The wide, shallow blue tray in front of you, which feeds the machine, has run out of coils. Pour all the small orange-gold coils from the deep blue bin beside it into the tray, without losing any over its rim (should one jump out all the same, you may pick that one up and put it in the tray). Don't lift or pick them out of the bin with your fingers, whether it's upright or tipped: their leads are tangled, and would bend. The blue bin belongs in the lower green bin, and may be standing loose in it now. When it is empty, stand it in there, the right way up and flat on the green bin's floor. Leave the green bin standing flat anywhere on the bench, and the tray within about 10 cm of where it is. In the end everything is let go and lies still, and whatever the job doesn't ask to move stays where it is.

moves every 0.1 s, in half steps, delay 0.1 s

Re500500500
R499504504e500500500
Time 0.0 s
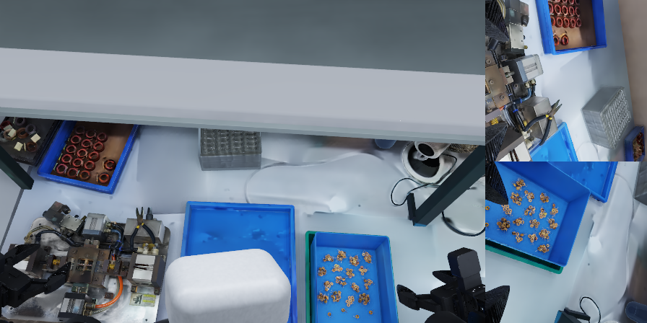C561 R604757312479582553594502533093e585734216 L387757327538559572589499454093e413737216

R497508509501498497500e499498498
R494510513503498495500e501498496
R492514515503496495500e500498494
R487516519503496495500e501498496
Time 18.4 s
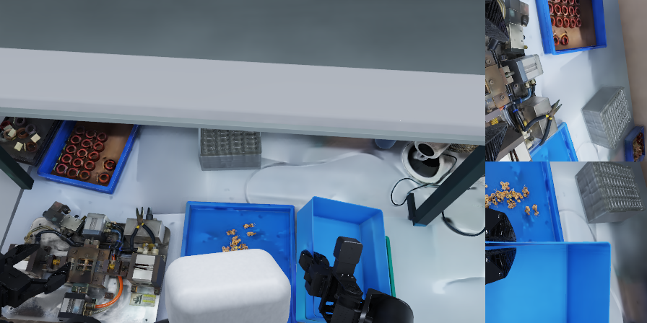C561 R544763328489573568598521494006e606717221 L387757327538559572589499454093e413737216

R531556452497498472495e486492463
R526544456498498475495e487492466
R521534460498498480495e491492471
R513524468497498484495e494494481
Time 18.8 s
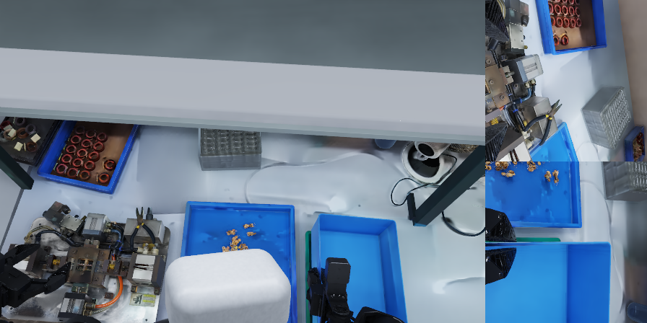C561 R551773320504574567600500494006e604716214 L387757327538559572589499454093e413737216

R506514479498498492495e496496489
R501504491e498498494
hold
hold
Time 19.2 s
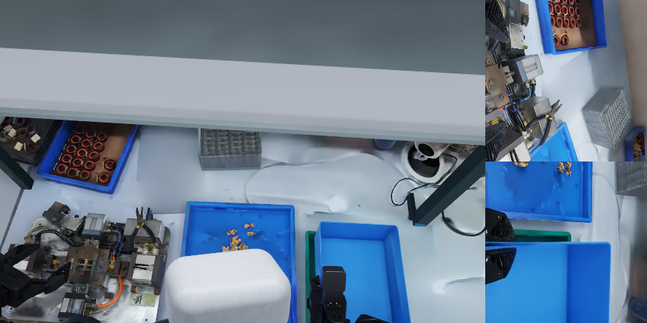C561 R552776317507575566600495495006e603715212 L387757327538559572589499454093e413737216

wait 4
R501512502e499504503
R502546506498504501495e499510511
R502584508e503514522
R501604502e506510525
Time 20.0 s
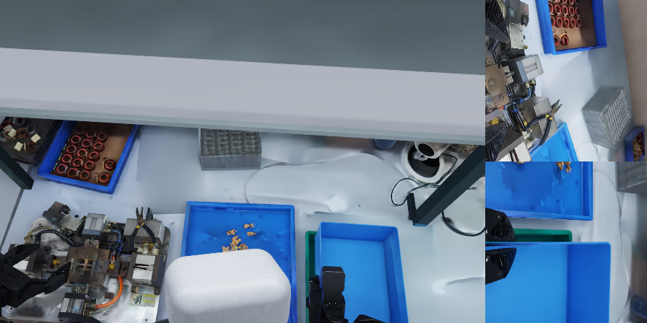C561 R553781318508574566600495494006e603716213 L387757327538559572589499454093e413737216

R499596492499496498495e507508521
R498566488e504504513
R499530492e502502508
R500506500
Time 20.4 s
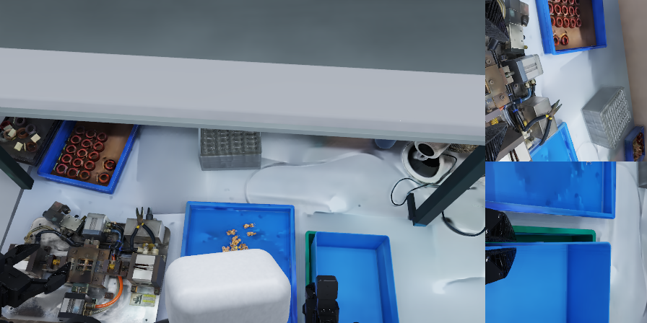C561 R553797317508575566600494495006e604717216 L387757327538559572589499454093e413737216

hold
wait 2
R501502502500500500535
R501502502500500500535
R501502497500500500529
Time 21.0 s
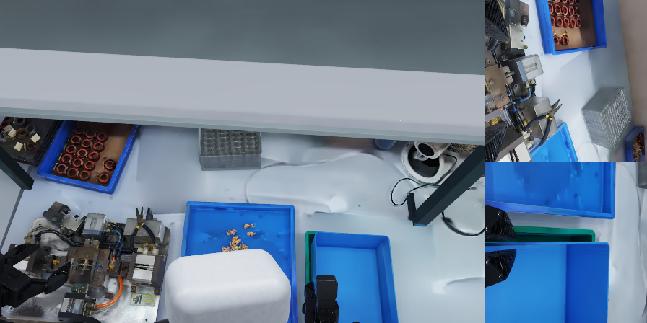C561 R553797318508574567600494495019e604717217 L387757327538559572589499454093e413737216

R501504496498500501513
R498506494
hold
hold
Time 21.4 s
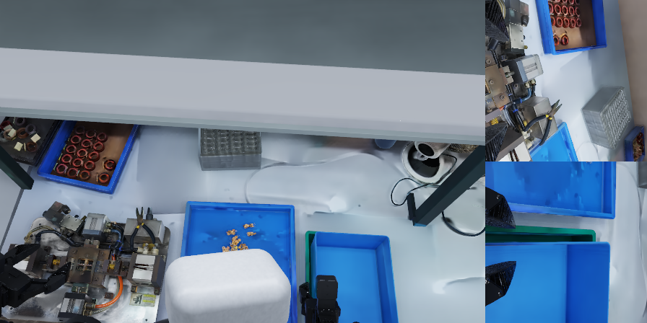C561 R553797317508574566600494495040e604717217 L387757327538559572589499454093e413737216

hold
R500474500
R500450500
R503418503
R508406499
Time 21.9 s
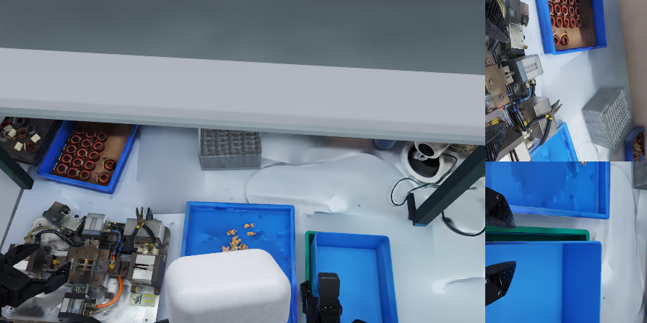C561 R553791317508575566600495495040e607713218 L387757327538559572589499454093e413737216

R532404500
R553412495
R539452496
R511486496
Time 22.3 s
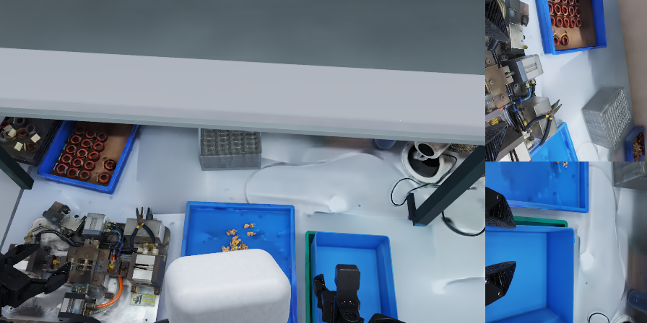C561 R560773317507574567600495495040e615699219 L387757327538559572589499454093e413737216

R501502496
hold
hold
hold
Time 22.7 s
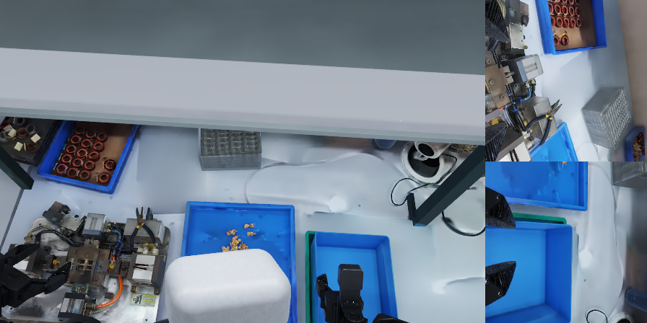C561 R561772317508574566600494495040e616697219 L387757327538559572589499454093e413737216

hold
hold
hold
hold
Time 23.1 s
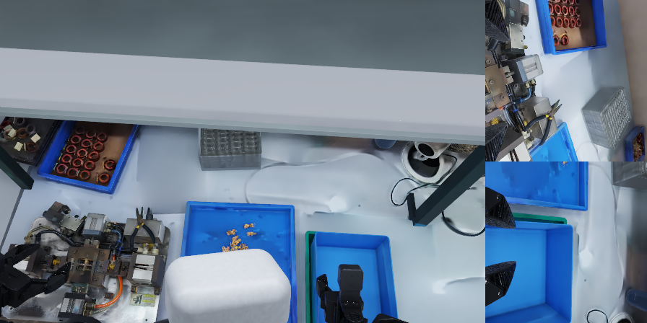C561 R561772317508575566600494495040e616697219 L387757327538559572589499454093e413737216

hold
hold
hold
hold
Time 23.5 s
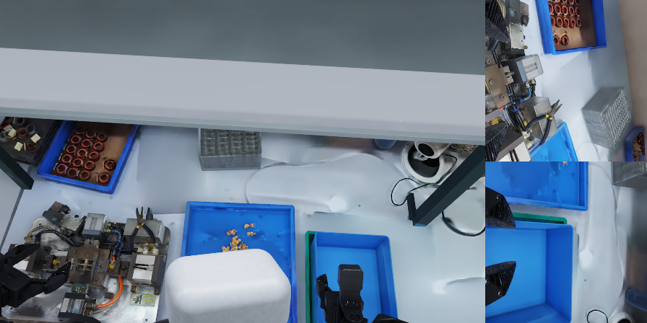C561 R561772317508575566600494495040e616697219 L387757327538559572589499454093e413737216

hold
hold
hold
hold
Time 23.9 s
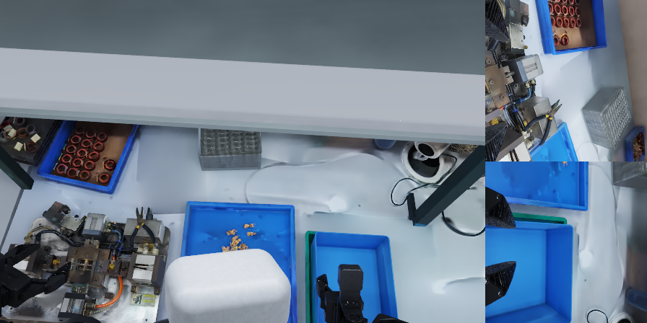C561 R561772317508575566600494495040e616697219 L387757327538559572589499454093e413737216

done
